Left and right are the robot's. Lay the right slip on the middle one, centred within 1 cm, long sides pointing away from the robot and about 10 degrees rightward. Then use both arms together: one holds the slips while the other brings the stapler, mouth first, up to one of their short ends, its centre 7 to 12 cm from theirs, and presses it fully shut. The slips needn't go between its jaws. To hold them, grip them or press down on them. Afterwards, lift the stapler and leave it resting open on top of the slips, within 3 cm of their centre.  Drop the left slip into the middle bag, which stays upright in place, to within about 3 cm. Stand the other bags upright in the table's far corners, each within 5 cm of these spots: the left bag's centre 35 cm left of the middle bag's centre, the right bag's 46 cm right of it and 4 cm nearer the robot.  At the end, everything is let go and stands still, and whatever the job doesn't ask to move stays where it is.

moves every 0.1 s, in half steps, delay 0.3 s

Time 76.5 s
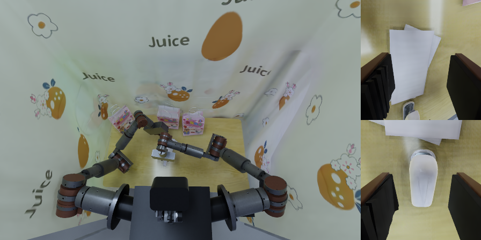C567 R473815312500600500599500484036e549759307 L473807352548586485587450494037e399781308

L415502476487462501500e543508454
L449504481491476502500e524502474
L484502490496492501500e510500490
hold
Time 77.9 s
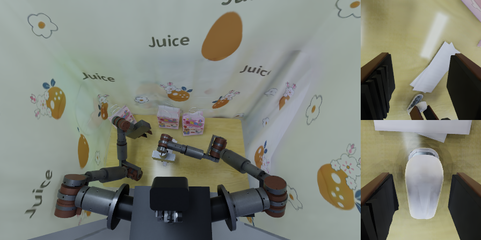C567 R473821311499600499598501482036e550762306 L445800352548588503581454536037e414785291

R500502498498500500495
R500500500500500500492
R500500500500500500492
R500500500500500500492
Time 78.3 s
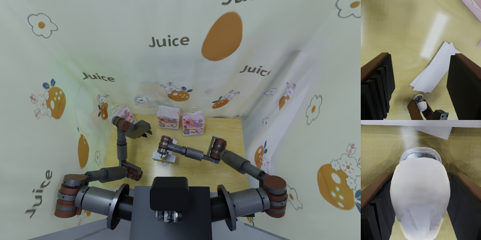C567 R474826310500600500598500481032e550763304 L445800352548588503581454536037e414785291

R500500500500500500492
R500500500500500500495
R500500500500500500495
R500500500500500500506
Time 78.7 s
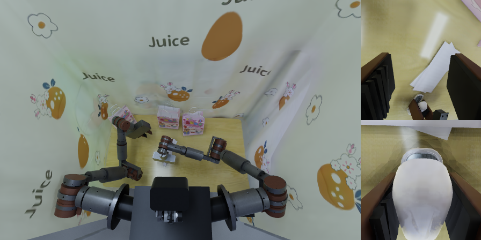C567 R474826310500600500598500481025e550763304 L445800352548588503581454536037e414785291

hold
hold
hold
R500486502
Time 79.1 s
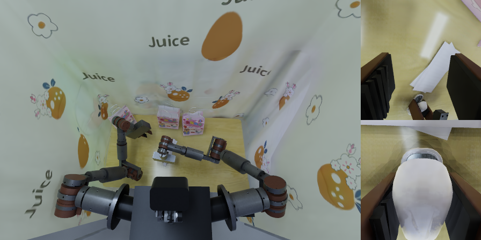C567 R474826310500600500598500481025e550763304 L445800352548588503581454536037e414785291

R499472504
R503472517
R506474530
R510486551
R512498568
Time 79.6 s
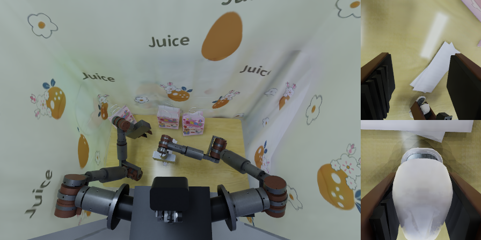C567 R474823311500600499598500481025e550762306 L445800352548588503581454536037e414785291

R515500573
R515500573
R513504564
R511508555
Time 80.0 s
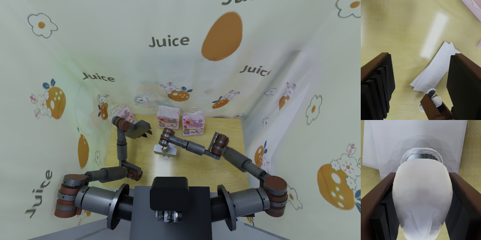C567 R476820322500600499598500481025e552759310 L445800352548588503581454536037e414785291

R507512532
R503512513
R501514504
R500514500
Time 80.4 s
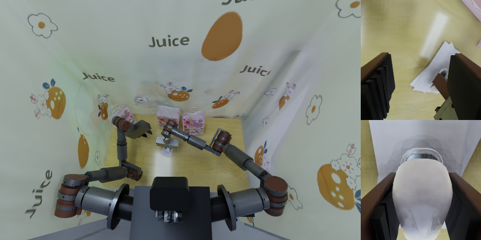C567 R478821335500600499598500481025e553755314 L445800352548588503581454536037e414785291

R500510498
R502506498
hold
hold
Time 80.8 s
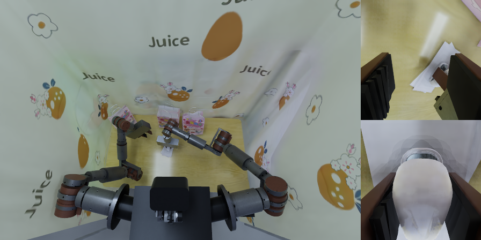C567 R479824337500600499598500481025e553755314 L445800352548588503581454536037e414785291

hold
hold
R500500500500500500514
R500500500500500500510
hold
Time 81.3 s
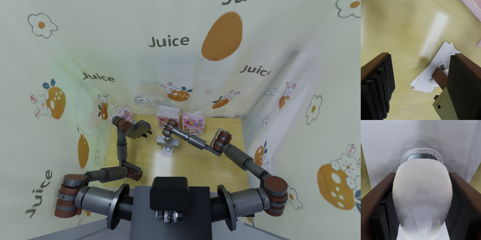C567 R479824336500600499598500481025e553756314 L445800352548588503581454536037e414785291

hold
hold
hold
hold
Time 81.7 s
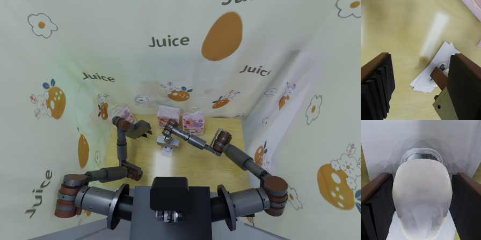C567 R479824336500600499598500481036e553756314 L445800352548588503581454536037e414785291

R500484500500500500512
R502468500500498500512
R502462502500500500515
R501462504502500500512
R502462502502500500515
R502462502500500500512
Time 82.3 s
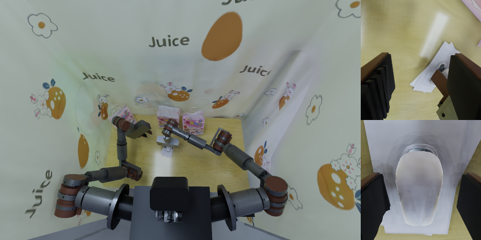C567 R479821336500600499598499482052e553755315 L445800352548588503581454536037e414785291

R502478502
R500494502
hold
hold
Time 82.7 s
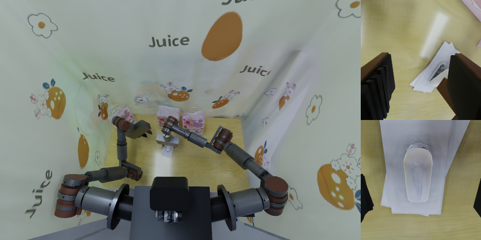C567 R480813337500600500598500482072e553753317 L445800352548588503581454536037e414785291

R497492505504500501500e503494505
R487468522513496507500e510476521
R478440538524492511500e518452541
R478418546532488511500e523426554
R485406544536484512500e530406562
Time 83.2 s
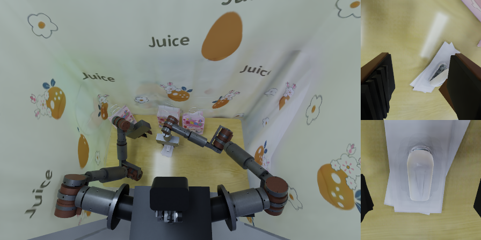C567 R479811338499600502598502482072e554750319 L445800352548588503581454536037e414785291

R499408535537480510500e538388563
R521418527534480505500e543370558
R547438518527484498500e545364546
R570454517522490492500e546362532
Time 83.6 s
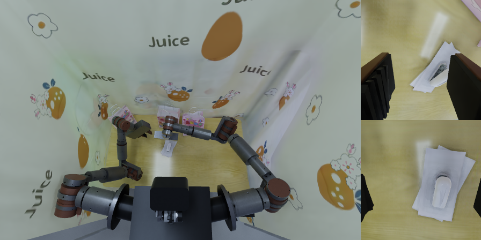C567 R474793345488596524599514495072e560734329 L445800352548588503581454536037e414785291

R582464517517494489500e545370520
R586476516511498488500e541390509
R576484518508502491500e532414503
R547490512505502495500e520450500
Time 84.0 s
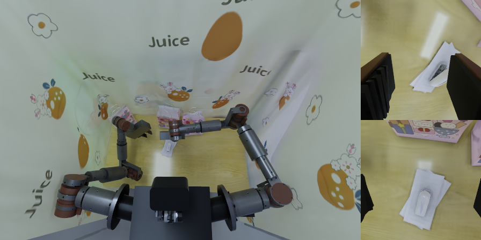C567 R485782348486591539599512507072e569708339 L445800352548588503581454536037e414785291

R520494504e506482499
hold
hold
hold
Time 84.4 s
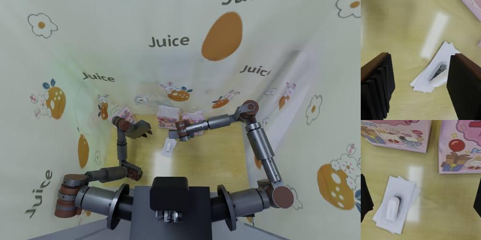C567 R498779350491590543600507507072e575692340 L445800352548588503581454536037e414785291

hold
R498496500502498500500e495490497
R493490492506494501500e486460489
R497484487512488501500e473424474
R507478487519486498500e464394458
R529476498522488494500e458374438
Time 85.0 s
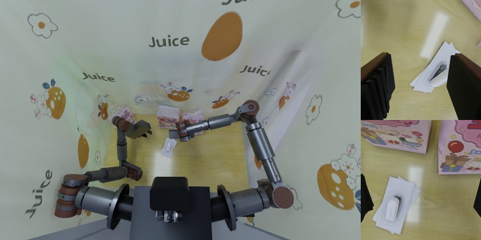C567 R498779350491589544599507508072e576691339 L445800352548588503581454536037e414785291

R554472514522490490500e458364418
R582462530523498489500e458366399
R600450548523506489500e463376386
R607440555523510489500e467396385
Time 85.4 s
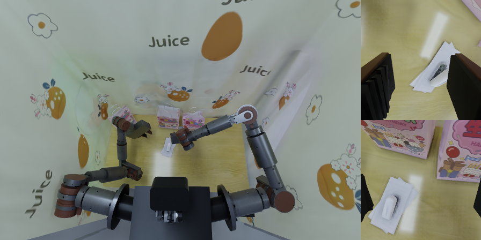C567 R499776347486584552598505517072e569670331 L445800352548588503581454536037e414785291

R601434554520514492500e474420392
R583438544517514496500e482442412
R548458526511508498500e491470447
R520482510e496488479
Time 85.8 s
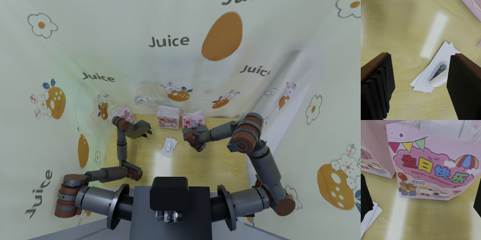C567 R522765356495575566599494513072e560643307 L445800352548588503581454536037e414785291

R505496503
hold
hold
hold
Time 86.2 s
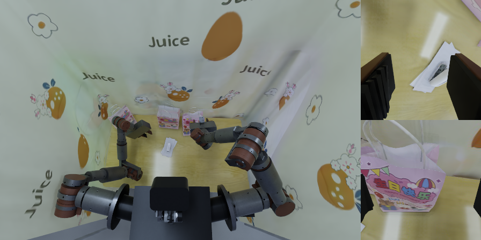C567 R531759361500571570599492508072e558636296 L445800352548588503581454536037e414785291

R503532513500500500495
R509564526500500500495
R507562532498500498492e511556582
R504548538498500500492e533552585
R499532543498502502492
R499516545500502500492
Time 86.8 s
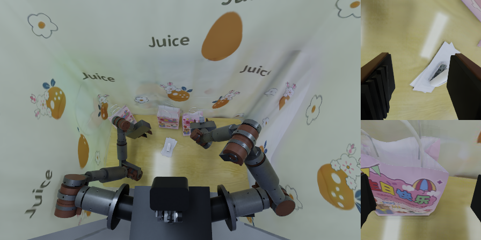C567 R532766365501570571599492507065e556641302 L445800352548588503581454536037e414785291

R499506524500500500492e529518535
R501504504500500500492e527510526
R500504500500502502492
R500502500500500500492
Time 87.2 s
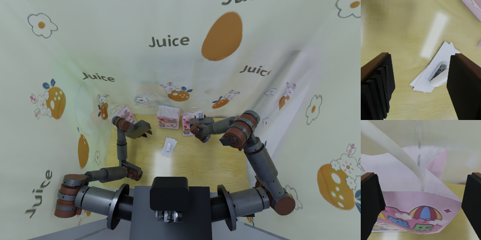C567 R532771374501570571599492507053e560649313 L445800352548588503581454536037e414785291

R500500500500500500492
R502500500500500500492
R500500500500500500492
R500500500500500500492
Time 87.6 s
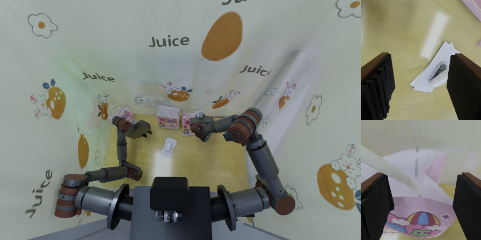C567 R532772374501570571599492507040e563650316 L445800352548588503581454536037e414785291

R500500500500500500492
R500500500500500500492
R500500500500500500492
R500500500500500500492
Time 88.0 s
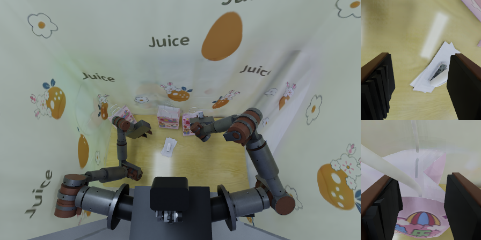C567 R532772374501570571599492507028e563650316 L445800352548588503581454536037e414785291

R500500500500500500492
R500500500500500500492
R500500500500500500494
R500500500500500500495
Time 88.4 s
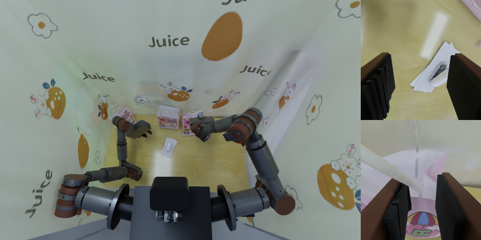C567 R532772374501570571599492507016e563650316 L445800352548588503581454536037e414785291

R500500500500500500495
R500500500500500500495
R500500500500500500495
R500500500500500500495
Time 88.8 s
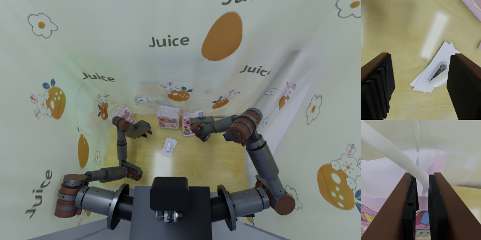C567 R532772374501570571599491507007e563650316 L445800352548588503581454536037e414785291

R500500500500500500495
R500500500500500500506
hold
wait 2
R500486500
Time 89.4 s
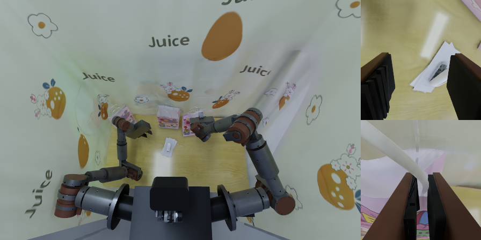C567 R532771375501570571599491507006e563650316 L445800352548588503581454536037e414785291

R500472500
R500440492e556468498
R499414484e574454489
R498446491
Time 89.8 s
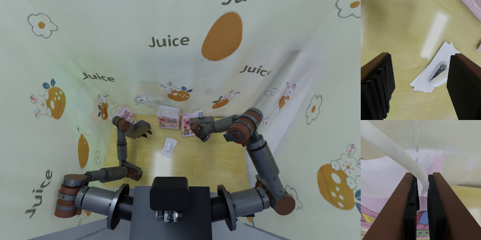C567 R532770374501570571599492507006e565648316 L445800352548588503581454536037e414785291

R500484500
hold
hold
hold
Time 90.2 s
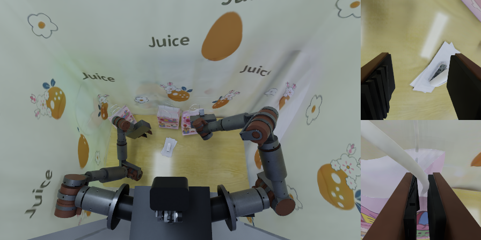C567 R532758372501570571599492507006e573642314 L445800352548588503581454536037e414785291

R515508497498504500500e498498498
R559524492493516496500e490494492
R611536487490530492500e479490481
R649534483490544490500e469486473
R670520481494554491500e462484465
R674498482501560494500e459484461
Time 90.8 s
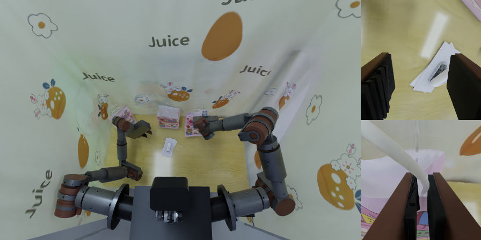C567 R541762370508573568600491498006e572641312 L445800352548588503581454536037e414785291

R661478483509560498500e462484459
R634468486512554502500e465486462
R604464493514542501500e472490467
R558474498512524501500e484494480
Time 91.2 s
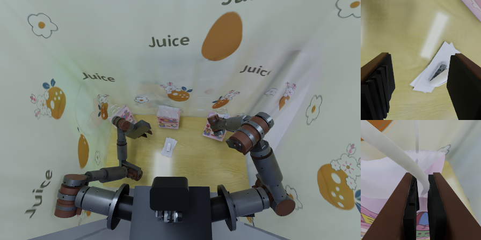C567 R577765366538574555590486458006e564638305 L445800352548588503581454536037e414785291

R521490498504508501500e495498493
R504498499
hold
hold
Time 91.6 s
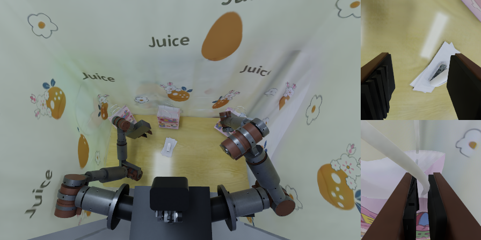C567 R595760364550571549575492435006e559636300 L445800352548588503581454536037e414785291

hold
R500526500
R500554500
R500552498e502536547
R501540496e516526542
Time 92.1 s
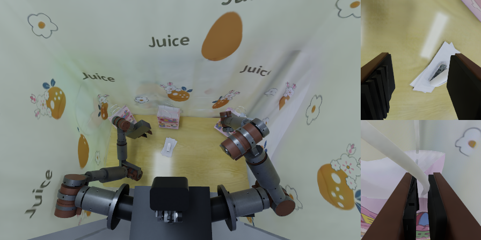C567 R596761364550571549575492434006e559637301 L445800352548588503581454536037e414785291

R498526498
R500514500
R500506500e523502517
Re526498514
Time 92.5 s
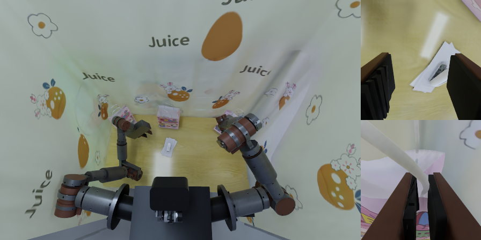C567 R596770364551571549575492435006e558643308 L445800352548588503581454536037e414785291

hold
hold
hold
hold
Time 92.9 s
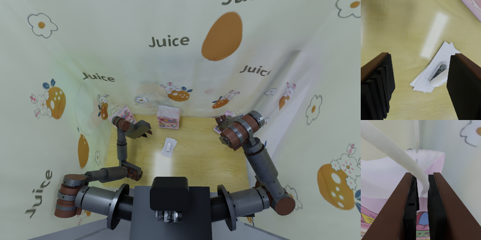C567 R596771364551571549575491434006e561644310 L445800352548588503581454536037e414785291

hold
R500500500500500500534
R500500500500500500534
R500500500500500500515
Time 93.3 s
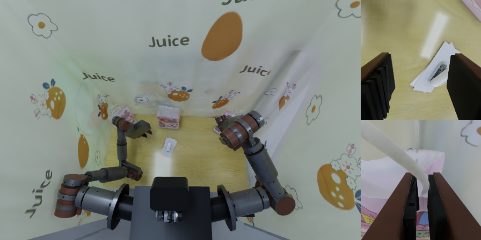C567 R596771364551571549575491435006e561644310 L445800352548588503581454536037e414785291

hold
hold
hold
R475498472
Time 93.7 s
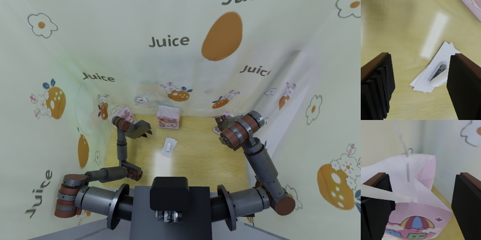C567 R596771364551571549575491435040e560644310 L445800352548588503581454536037e414785291

R452494445
R458456456500498500532e524460466
R473418474500498500532e570434462
R484448488502500502512
R494486499
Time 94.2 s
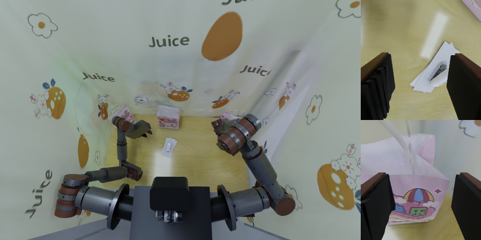C567 R590769357551571549575491435050e558642306 L445800352548588503581454536037e414785291

hold
hold
hold
hold
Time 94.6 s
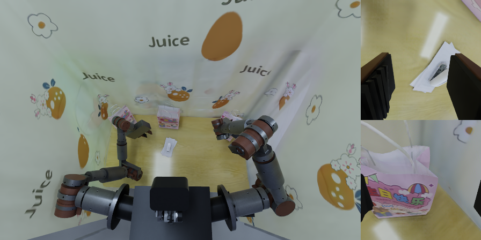C567 R587760355550571549575492435072e565635301 L445800352548588503581454536037e414785291

hold
hold
hold
hold
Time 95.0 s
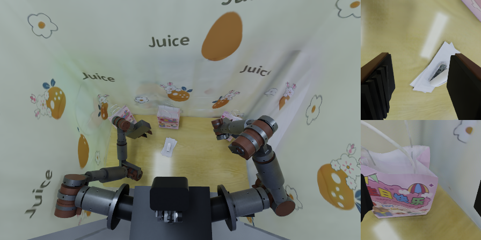C567 R587760355550571549575492435072e565635301 L445800352548588503581454536037e414785291

hold
hold
hold
hold
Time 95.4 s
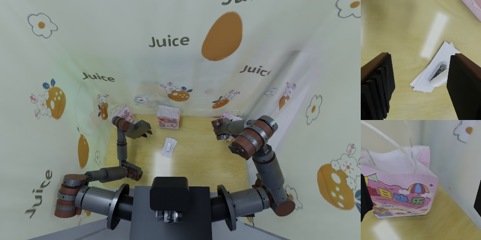C567 R587760355550571549575492435072e565635301 L445800352548588503581454536037e414785291

hold
hold
hold
hold
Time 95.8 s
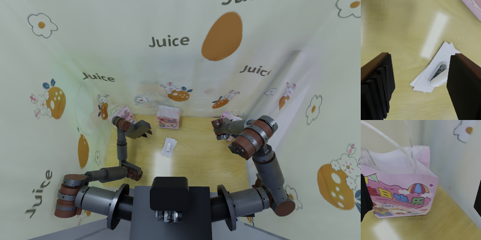C567 R587760355550571549575492435072e565635301 L445800352548588503581454536037e414785291

done
